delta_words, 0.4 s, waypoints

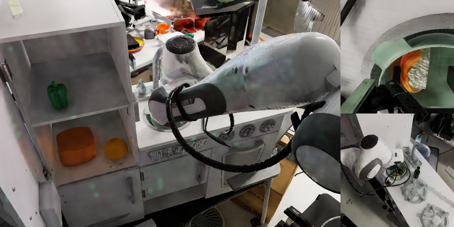R 8 667 728, -4 95 32, -82 15 -55, 58. Camera 737, 0 67 74, 100 0 0

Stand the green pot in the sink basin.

R left 4 down 4 near 4 tipaway 0 close 17
